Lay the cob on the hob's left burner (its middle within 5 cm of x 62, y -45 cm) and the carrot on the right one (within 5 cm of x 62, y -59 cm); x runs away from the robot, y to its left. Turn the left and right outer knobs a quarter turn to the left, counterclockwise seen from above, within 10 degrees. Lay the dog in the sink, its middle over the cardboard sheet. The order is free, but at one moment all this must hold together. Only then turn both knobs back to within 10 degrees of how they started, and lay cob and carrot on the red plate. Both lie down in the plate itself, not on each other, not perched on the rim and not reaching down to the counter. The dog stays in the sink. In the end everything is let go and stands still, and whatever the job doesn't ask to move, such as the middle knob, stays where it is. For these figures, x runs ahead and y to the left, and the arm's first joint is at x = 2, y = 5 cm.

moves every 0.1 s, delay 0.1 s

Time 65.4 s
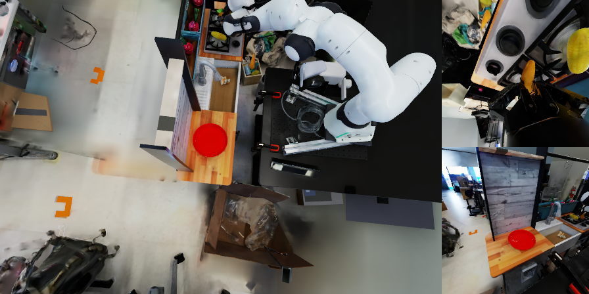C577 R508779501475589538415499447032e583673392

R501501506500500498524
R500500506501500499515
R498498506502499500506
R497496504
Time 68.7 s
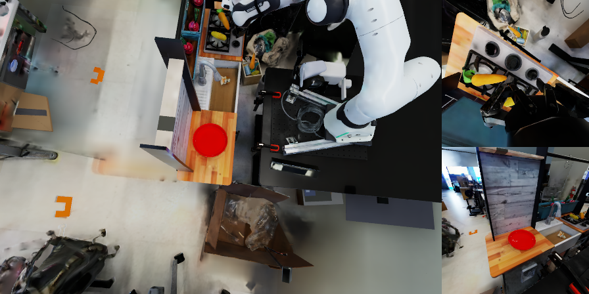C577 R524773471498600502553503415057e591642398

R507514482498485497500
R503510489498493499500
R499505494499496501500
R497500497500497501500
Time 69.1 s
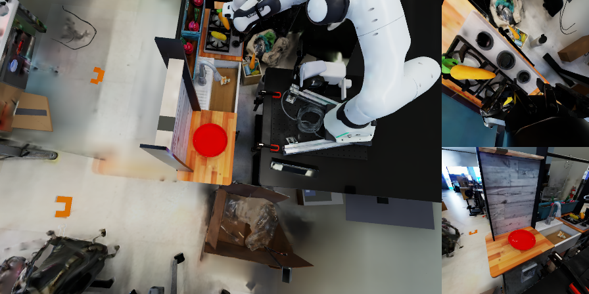C577 R527777467501600500562499422057e591642398

R496498499
R496497499
R496497499
R496497499
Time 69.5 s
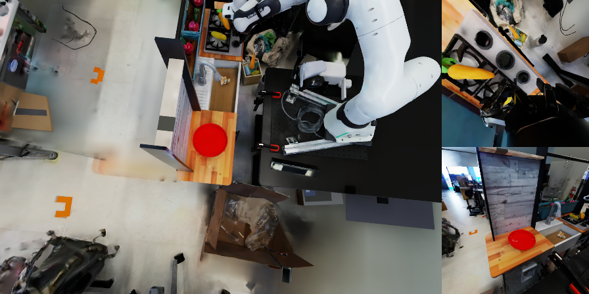C577 R527777467502600500563499423057e591642398

R496498499
R496498499
R498498499
hold
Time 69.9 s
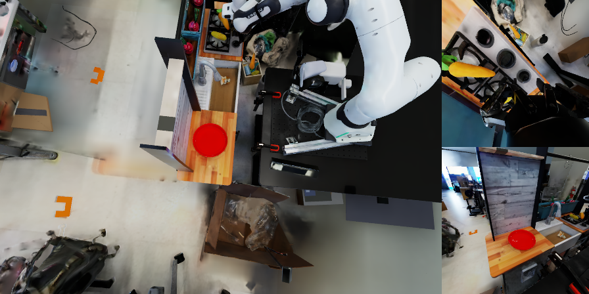C577 R526777467501600500564500423057e591642398

hold
hold
hold
hold
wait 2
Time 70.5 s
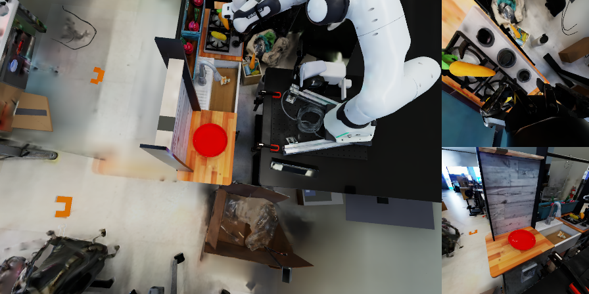C577 R526777467501600500564500423057e591641398

R501507501
R501513502
R501517503
R499518504
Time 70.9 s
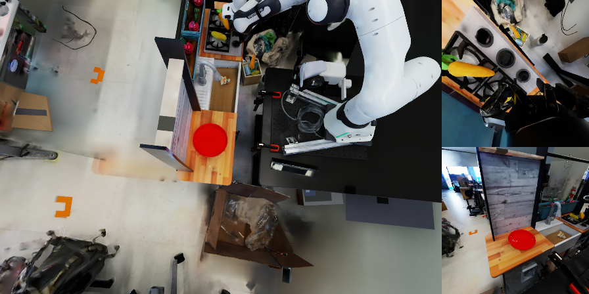C577 R526778467501600500564500423057e591642398

R498519504
R497519505
R496518507
R496518508
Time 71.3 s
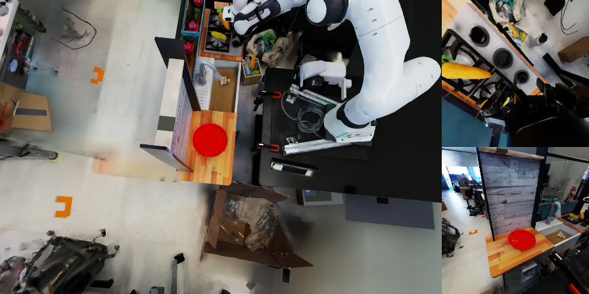C577 R527781465501600499564499423057e591643398

R496518509
R495516510
R495514510
R495512510
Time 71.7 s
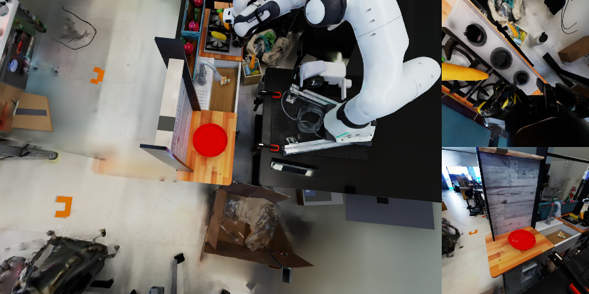C577 R527783465501600499564499423057e591645398

R495510510
R495509510
R495509510
R495508509
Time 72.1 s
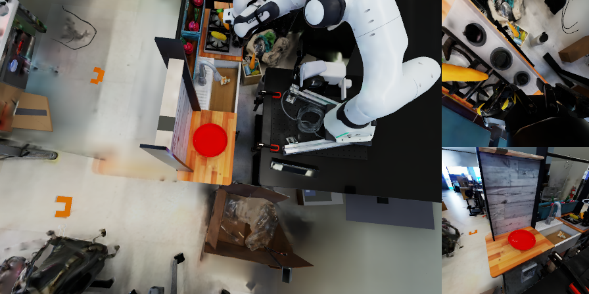C577 R527784465501600499564499423057e591646399

R496504509
R496500508
R497497506
R498496502
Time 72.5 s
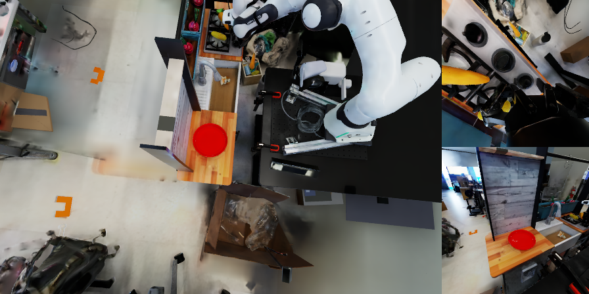C577 R526786468500600500564500423057e590649399

R499497499
R501498497
R503499497
R503499498
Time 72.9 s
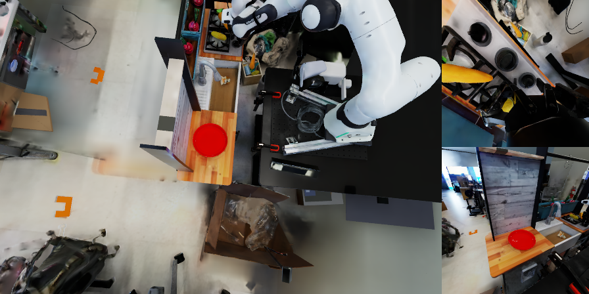C577 R525786468500600501565501424057e590650399

R503498498
R502498498
R501498498
R501498498
R501498498
R501498498
R501498499
R501498499
R501498499
R501499498
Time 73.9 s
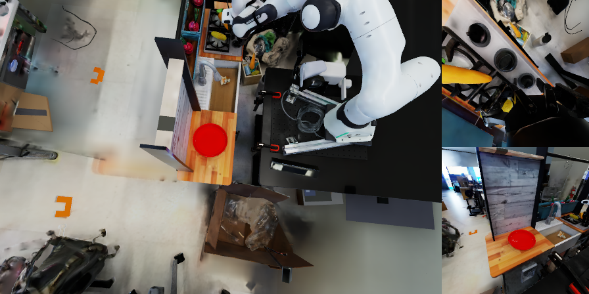C577 R526786468500600501564500423057e590650399

R501499498
R501500498
R501500498499500500460
R500500499499500500460
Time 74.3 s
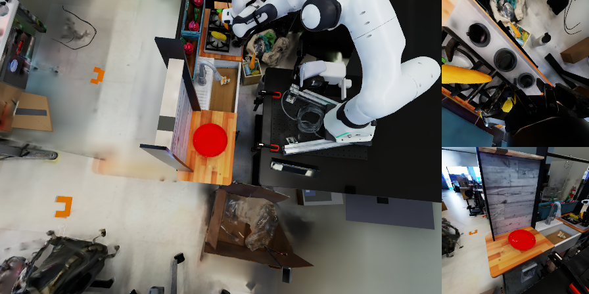C577 R526786468501600500564500423053e590649398

R500500500500500501460
R500500500500500501460
R499500501500500501465
R499500501500500501465
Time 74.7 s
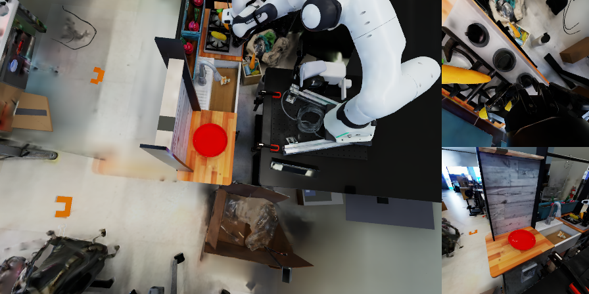C577 R526785467501600500564499423035e590649399

R499500501500500501465
hold
hold
hold
hold
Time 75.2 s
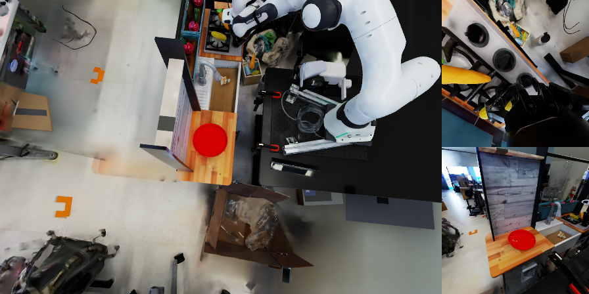C577 R526785467501600500564499423035e590649399

R499500501500508500490
R499500501501517500490
R499500501501534500490
R499500501501548499490
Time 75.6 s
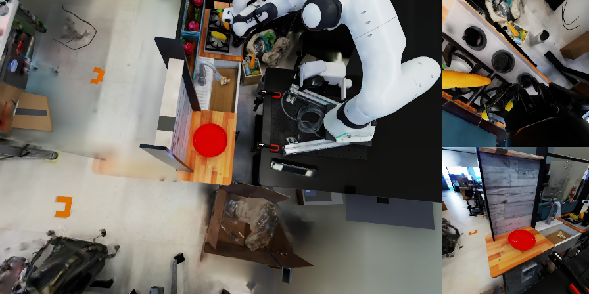C577 R526785467499600498552499415035e590649398

R499500501502556498490
R499500501502560497490
R499500502502562497490
R499500502502563497490
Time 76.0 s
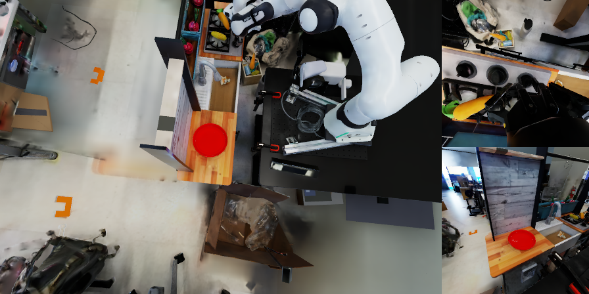C577 R526785467498600498496498400035e587649396

R499500502502563497490
R500500503502562497490
R500501503502552497490
R500501503502543496490
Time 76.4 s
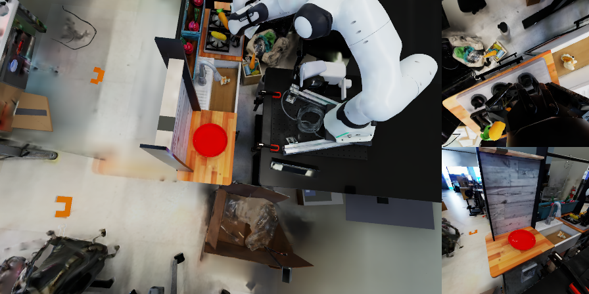C577 R526785467498600498438497422035e583649393

R501501503502527496490
R501501503501515497490
R501501503501507497519
R501501503501503497519
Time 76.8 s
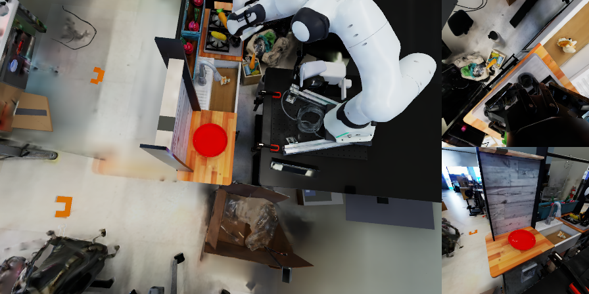C577 R526785467498600499423497437035e582649392

R501501503501502497519
R500501502501501497511
R497501500
R495501498
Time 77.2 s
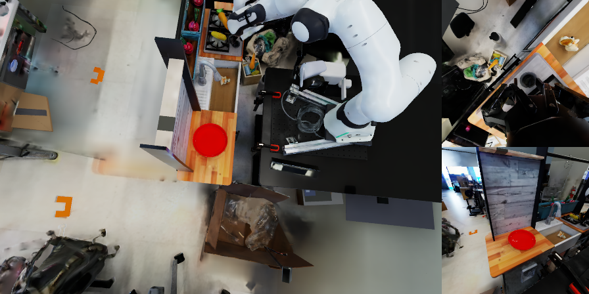C577 R527785468499600500421499438053e581649391

R495502499
R497503501
R500503503
R501504503
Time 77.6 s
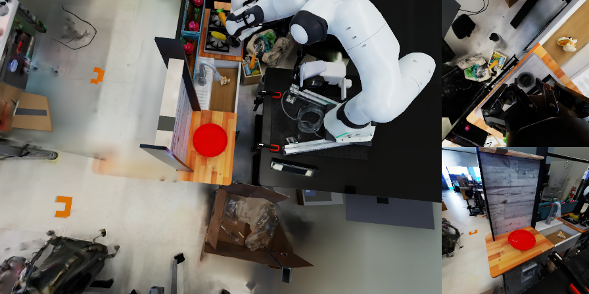C577 R526785467500600500422500438053e580649390

R501503502
hold
hold
hold
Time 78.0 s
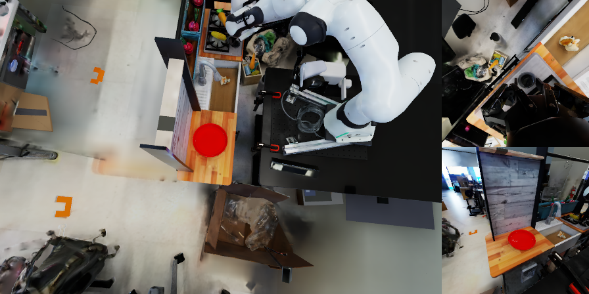C577 R526786467501600500422501438053e580650391

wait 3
R500488499
R500477499
R500459501
R502444501
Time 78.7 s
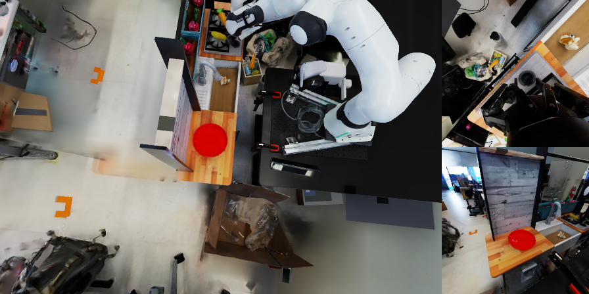C577 R525783469500600501421500438053e581648391

R506447512502492502500
R511456521505484505500
R517475540510472508500
R518490556514464512500
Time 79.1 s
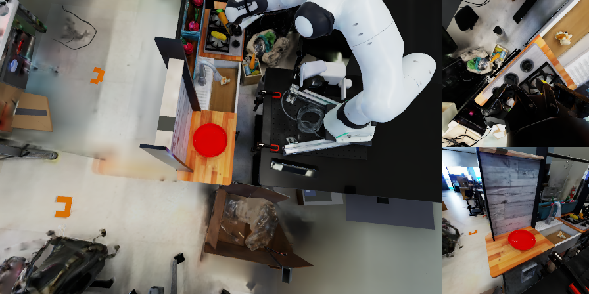C577 R524769477495600505429500430053e585643393

R517499567516459515500
R514503574517457516500
R507510568516462514500
R501516560515468513500
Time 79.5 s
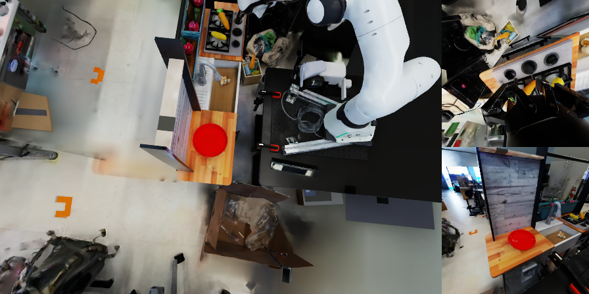C577 R531768497476596512461502408053e596647401

R494524540511479509500
R488529523508488505500
R486523511506493502500
R485513505505495501500
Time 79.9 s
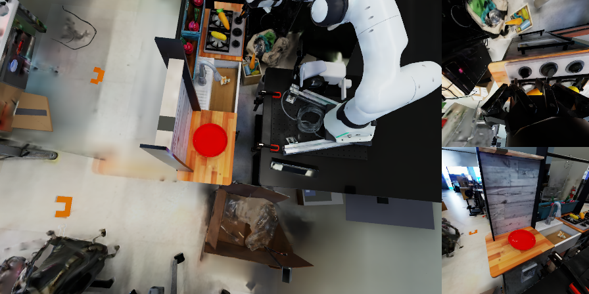C577 R533775506468594514475506403053e603658406

R487504504504496501500
R490499504504496500500
R492499503503496500500
R493500501503496500500
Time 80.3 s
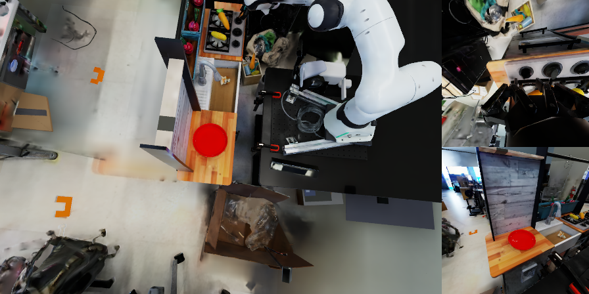C577 R531776508467593515476507403053e602663406

R494502499502497500500
R496502499
R498502500
hold
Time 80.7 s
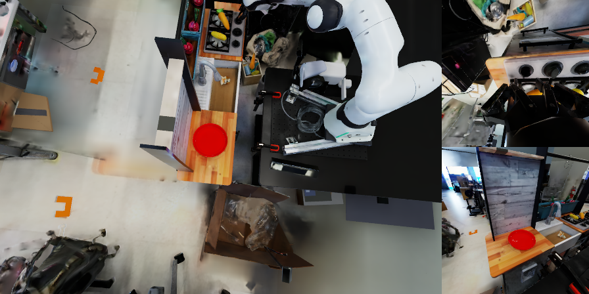C577 R529776507466593515479508403053e602663406

hold
hold
hold
R501506500
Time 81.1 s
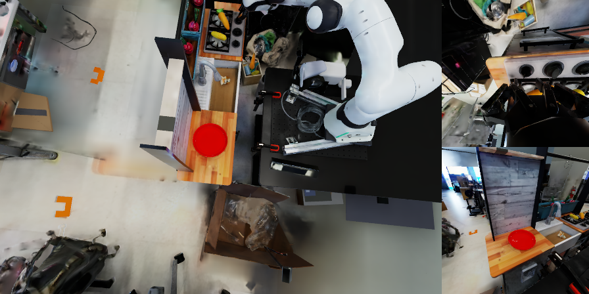C577 R529776507466593516479509403053e602664405

R501512500
R501516500
R500515500
R499514500
